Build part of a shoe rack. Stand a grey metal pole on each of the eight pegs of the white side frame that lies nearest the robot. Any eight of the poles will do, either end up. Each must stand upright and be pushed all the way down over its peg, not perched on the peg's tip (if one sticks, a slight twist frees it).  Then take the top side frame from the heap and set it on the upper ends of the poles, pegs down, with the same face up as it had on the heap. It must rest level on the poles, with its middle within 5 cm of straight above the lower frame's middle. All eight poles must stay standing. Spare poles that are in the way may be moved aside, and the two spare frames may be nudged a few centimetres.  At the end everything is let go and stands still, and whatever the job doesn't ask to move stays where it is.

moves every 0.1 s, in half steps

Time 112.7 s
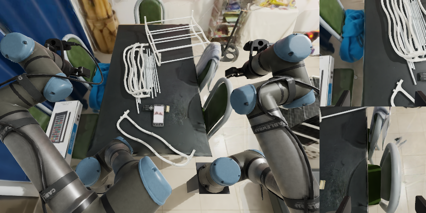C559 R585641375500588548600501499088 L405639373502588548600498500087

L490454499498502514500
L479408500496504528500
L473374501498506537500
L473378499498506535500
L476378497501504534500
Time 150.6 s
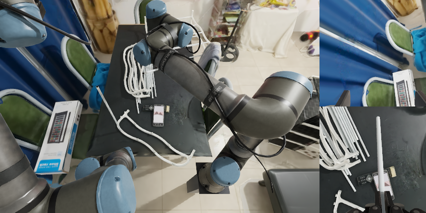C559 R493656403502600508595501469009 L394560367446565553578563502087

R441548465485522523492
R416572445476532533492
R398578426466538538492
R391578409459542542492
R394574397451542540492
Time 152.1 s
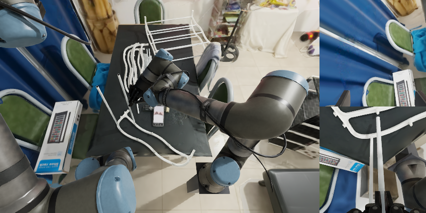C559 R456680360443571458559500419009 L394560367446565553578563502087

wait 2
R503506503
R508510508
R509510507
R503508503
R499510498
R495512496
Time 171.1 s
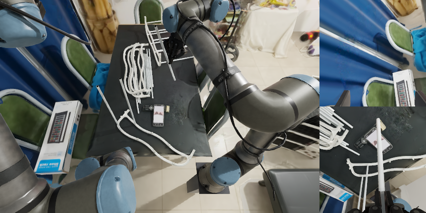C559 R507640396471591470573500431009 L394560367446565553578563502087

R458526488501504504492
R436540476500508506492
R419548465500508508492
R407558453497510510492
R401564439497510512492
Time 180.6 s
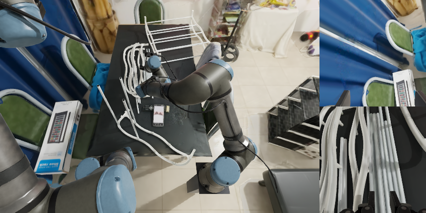C559 R471726469479578558598521506025 L394560367446565553578563502087

R553548592528494468500
R546540571522494473500
R536532550514496479500
R523520529508498488500
R513508514504500495500
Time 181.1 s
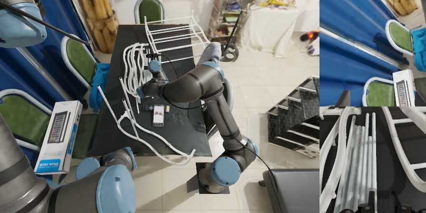C559 R480735484491571570599501512025 L394560367446565553578563502087

R505502504
hold
R502504501
R502504501
hold
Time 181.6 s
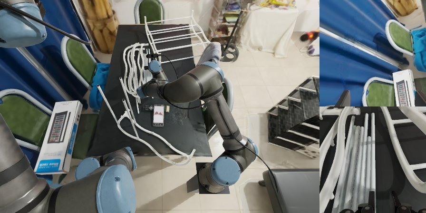C559 R480735484492571570599500512025 L394560367446565553578563502087

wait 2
R502510501
R501522502
R499526502
R499522502
R500510500
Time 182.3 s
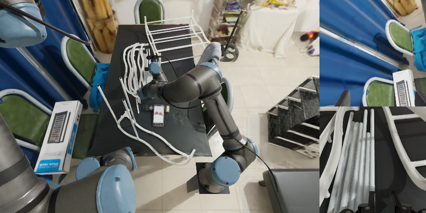C559 R480738485492570571599500512025 L394560367446565553578563502087

R501506498
R502506492
R505504489
R509504484
R510504480
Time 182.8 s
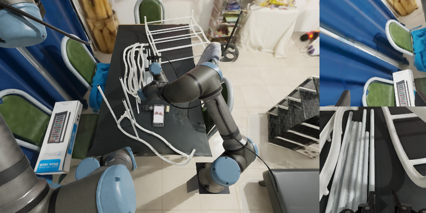C559 R481738484492570571599500512025 L394560367446565553578563502087

R509504476
R510504474
R510504474
R511504476
R511504476
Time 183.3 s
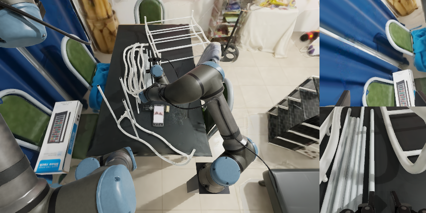C559 R483738479492570571599500512025 L394560367446565553578563502087

R511504476
R509504476
R509504476
R505504483
R507504483
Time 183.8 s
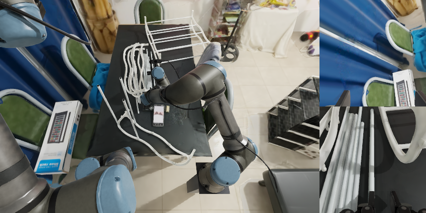C559 R486739475492570571599500512025 L394560367446565553578563502087

R507504483
R507504483
R504504485
R504504485
R507504483
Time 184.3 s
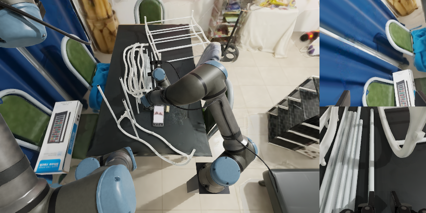C559 R487739472492570571599500512025 L394560367446565553578563502087

R504504487
R502496492
R500490494
R496480505
R492472514
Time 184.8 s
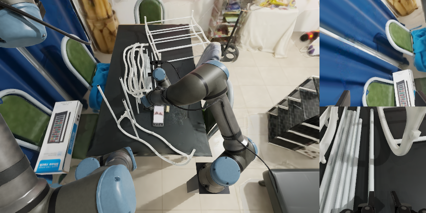C559 R487737471492571570599500512025 L394560367446565553578563502087

R492476514
R496486507
R498494501
R498494501
hold
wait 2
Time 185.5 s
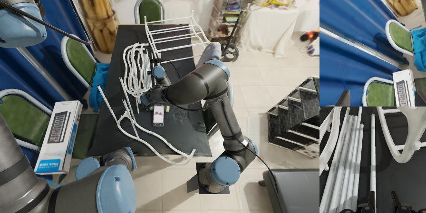C559 R487735472492571570599500512025 L394560367446565553578563502087

hold
hold
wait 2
R497502512
R492506521
R489510530
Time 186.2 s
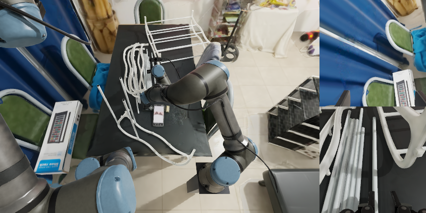C559 R485734475491570571599500512025 L394560367446565553578563502087

R490514528
R493512523
R493512523
R493514525
R489514530
